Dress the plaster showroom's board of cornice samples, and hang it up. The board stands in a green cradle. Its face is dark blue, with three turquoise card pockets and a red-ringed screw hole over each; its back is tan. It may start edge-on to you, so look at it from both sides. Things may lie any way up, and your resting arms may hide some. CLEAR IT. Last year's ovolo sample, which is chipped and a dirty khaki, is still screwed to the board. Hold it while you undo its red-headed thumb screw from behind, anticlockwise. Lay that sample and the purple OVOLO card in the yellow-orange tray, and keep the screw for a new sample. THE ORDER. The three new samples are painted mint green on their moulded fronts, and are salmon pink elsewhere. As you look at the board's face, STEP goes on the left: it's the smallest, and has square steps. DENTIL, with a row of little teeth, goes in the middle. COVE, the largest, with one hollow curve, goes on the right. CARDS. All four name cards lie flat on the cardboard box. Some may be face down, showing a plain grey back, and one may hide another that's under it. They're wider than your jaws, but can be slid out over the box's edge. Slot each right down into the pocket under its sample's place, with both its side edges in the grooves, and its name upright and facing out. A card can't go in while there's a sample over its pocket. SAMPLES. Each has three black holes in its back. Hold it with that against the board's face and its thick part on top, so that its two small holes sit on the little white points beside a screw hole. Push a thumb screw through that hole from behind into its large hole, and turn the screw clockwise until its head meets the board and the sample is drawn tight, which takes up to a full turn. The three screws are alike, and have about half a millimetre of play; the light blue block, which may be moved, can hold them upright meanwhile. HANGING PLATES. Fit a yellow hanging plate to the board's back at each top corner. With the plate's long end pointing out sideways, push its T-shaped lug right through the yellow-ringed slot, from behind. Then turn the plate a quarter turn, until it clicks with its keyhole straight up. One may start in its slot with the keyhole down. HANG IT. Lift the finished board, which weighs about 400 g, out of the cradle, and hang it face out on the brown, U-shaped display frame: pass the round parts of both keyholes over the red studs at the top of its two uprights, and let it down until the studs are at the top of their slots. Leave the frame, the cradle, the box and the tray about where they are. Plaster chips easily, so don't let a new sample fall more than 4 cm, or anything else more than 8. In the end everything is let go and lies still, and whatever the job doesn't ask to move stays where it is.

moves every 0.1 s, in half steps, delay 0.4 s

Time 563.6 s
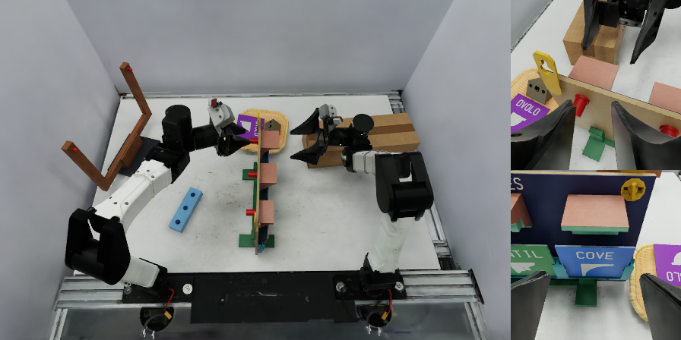C559 R522694391400497503503501600082 L490669383589518542542507409035

R502496502 L450586442460374519500
R502498502 L468598453468384518500
L488590465476394518500
L496564487491416515500
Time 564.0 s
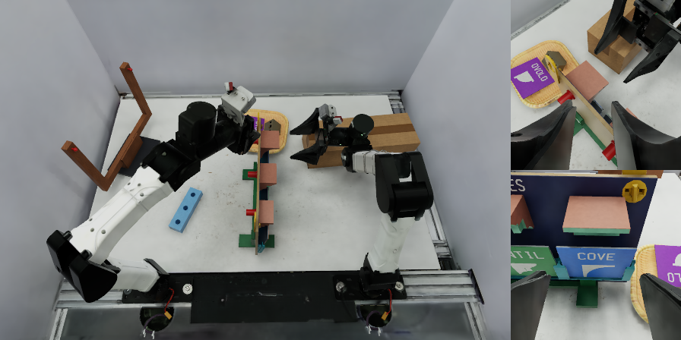C559 R522694391400497503503501600082 L495655374561534572577498436035

L496544497502434511500
L478512510509454506500
L472486517514470501500
L475468522517480497500
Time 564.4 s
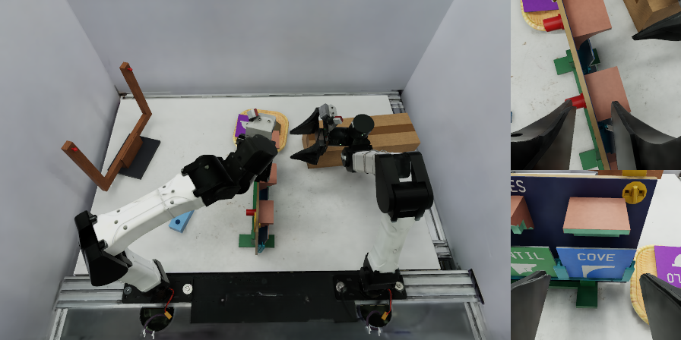C559 R522693391400497503503501600082 L499672361521557579597500474035

L481464523519486498500
L484462521517490497500
L488462522517492497500
L488466520515494499500
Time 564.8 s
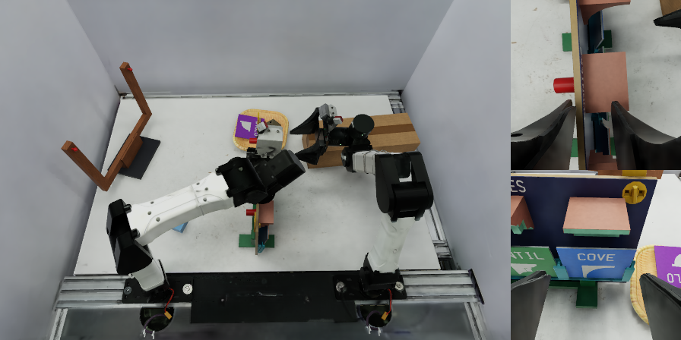C559 R522693391400497503503501600082 L499680359503562578600505493035

L491472517513494498500
L494478511511498498500
L499484506507500497500
L499490504
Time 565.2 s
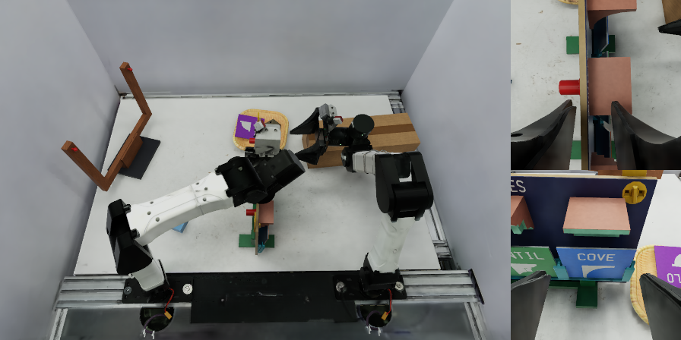C559 R522693391400497503503501600082 L498679360500560580600505496035

hold
L500504498
L500508498
L500510498
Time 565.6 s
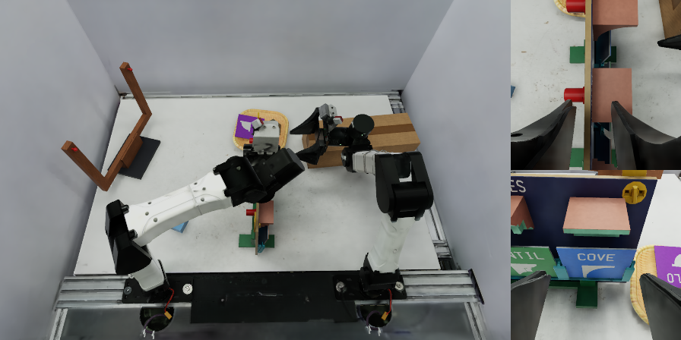C559 R522693391400497503503501600082 L498676361499556583600503499035

L500510498
L500510498
L500508498
L500510498
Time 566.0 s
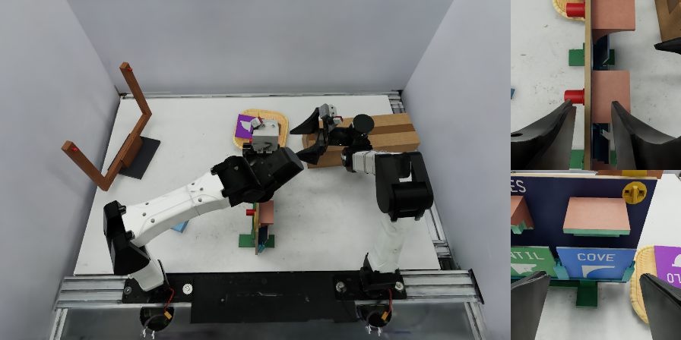C559 R522693391400497503503501600082 L498675361500555584600503498035

L500508498
L500508498
L500508498
L500508498
L500508498
L500506498
L500504498
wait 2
L503506507500500498500
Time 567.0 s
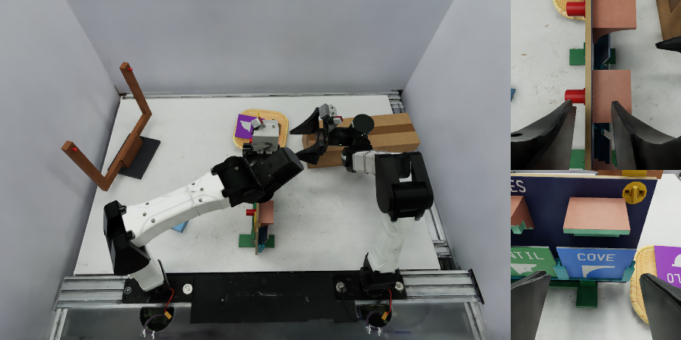C559 R522693391400497503503501600082 L498675361500555584600503498035

L508508514501502496500
L504518521
L498520530501500494500
L497512526501500494500
L500506522503500493500
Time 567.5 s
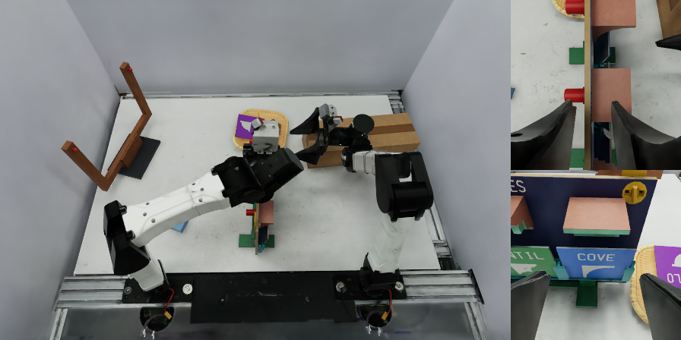C559 R522693391400497503503501600082 L498676361500556583600504497035

L503500517503500493500
L501502515503500494500
L499500516503500494500
L499496514503500494500
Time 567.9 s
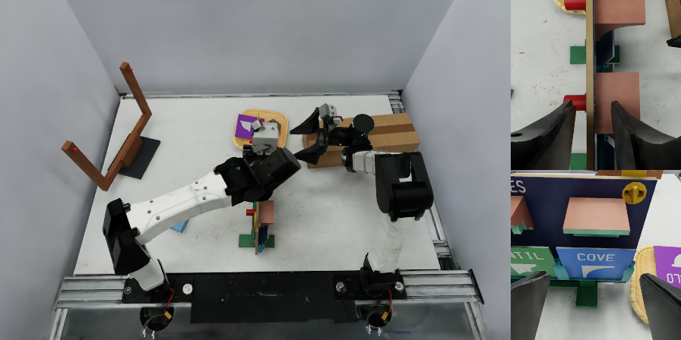C559 R522693391400497503503500600082 L497681364500557582600505497035

L498498512
L498496512503498496500
L496500511
L496496511
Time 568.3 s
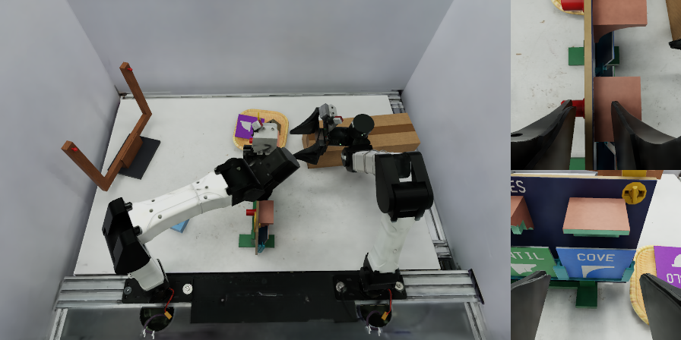C559 R522693391400497503503500600082 L497684365500558582600505497035

L496496509
L497492507
L495492507
L495492507
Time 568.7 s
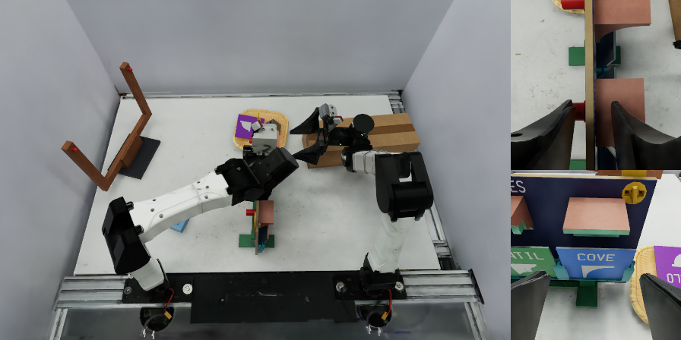C559 R522693391400497503503501600082 L497685366500558582600505497035

L495492507
L495492505
L497494504
L498494500
L500494500502500498465
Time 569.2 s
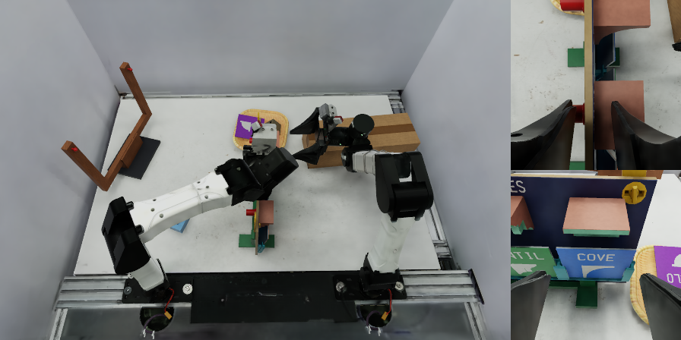C559 R522693391400497503503501600082 L497686366500557582600504497035

L502494500502500498465
L502496500502500498478
L500496500502500500494
L500496500502500500493
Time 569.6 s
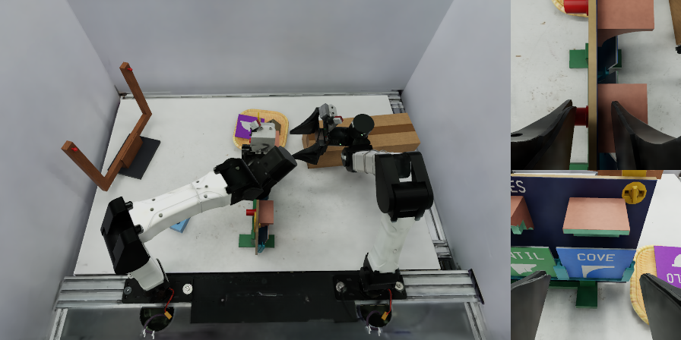C559 R522693391400497503503501600082 L496685367500557582600504498028

L500496500502500500493
L500496500
L500496500
hold
L500496500
hold
L500496502
L500496502
L500496502
L500496502
L500496502
L500496502
L500496502
L500496502
L500496502
L500496502
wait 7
R497474518493506503508 L496488499500500502493
R495448536484510507508 L493480497499500504493
R491404559483514513506 L485472491497500507493
R488374571482516517500 L478466488493500513493
R486360571484514521500 L476442487493500513493
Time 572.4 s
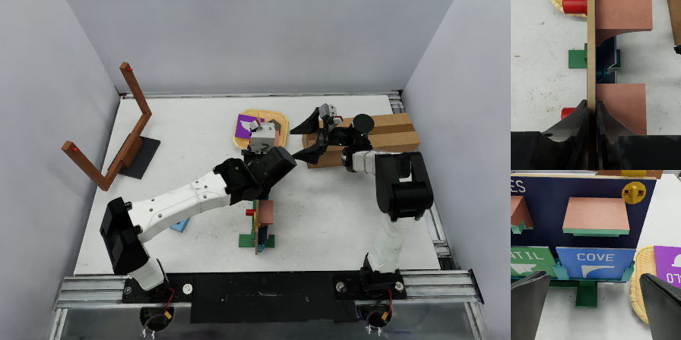C559 R522693391400497503503501600083 L496685367500557582600503498008

R485360566481514523500 L476424487493500515493
R486364554479510526500 L495404495496504509493
R483366546476508528500 L512396502499506504493
R484366540476508530500 L494424509497512504493
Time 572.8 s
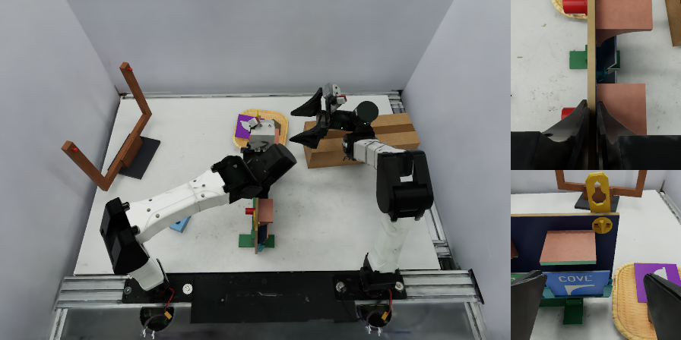C559 R521677400401492509509501600089 L496681367500557582600503498008

R485362538479508533500 L475452515495514503493
R459376535485508534500 L440466527494516499493
R432394536491508535500 L411454540493518493493
R387460539488506528500 L388450544499520485493
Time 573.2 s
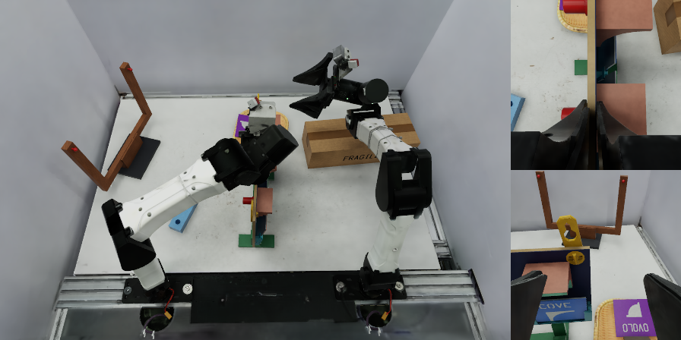C559 R521650407403481514514501599089 L496664367502556583600504495008

R352516547485504524500 L386448543501524482493
R337564552483506515500 L396464543504528480493
R335588556486510511500 L411478548503532482493
R342594547489516506500 L424490555503534482493
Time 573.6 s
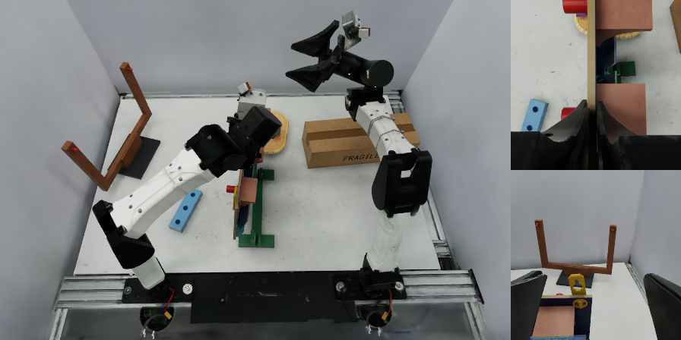C559 R516626408407466515517499599089 L485661373501559581599510492008

R347586532493518503500 L427490559503536482493
R350582516498520500500 L429484562506536479493
R350582506503520496500 L427476563510536478493
R352592498503520493500 L426468569516536479493
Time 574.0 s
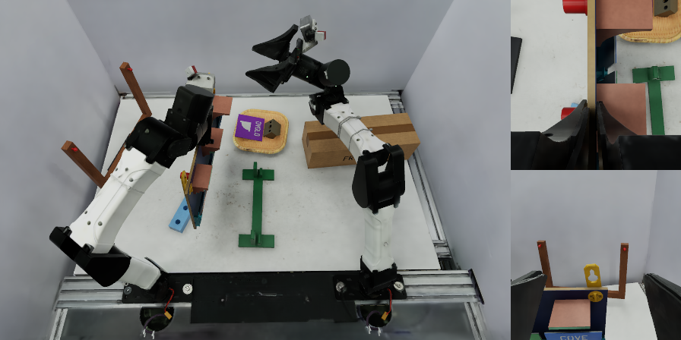C559 R490631411410459515514506599089 L458657379502560580599510490008

R353602492502520490500 L424466575518536479493
R359612481503518484500 L422468589524534482493
R363616472503518482500 L419468603530534483493
R366614458504516480500 L426492598531532486493
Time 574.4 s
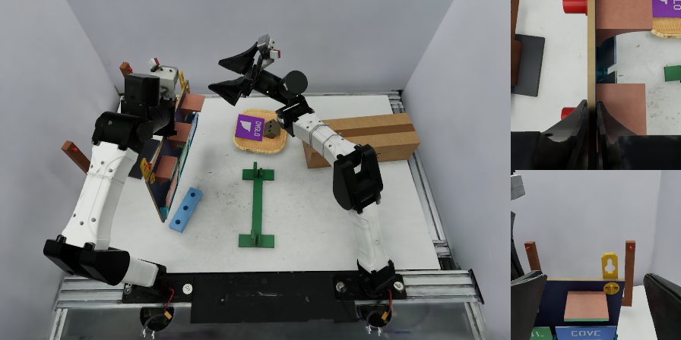C559 R467641409411460520518507598089 L436659386505564576599508487008

R367610448506512481500 L434510591531532488493
R385594449505508485500 L449544574525530485493
R403582455504504489500 L460582560514530482493
R443556479503504493500 L463574554510526480493
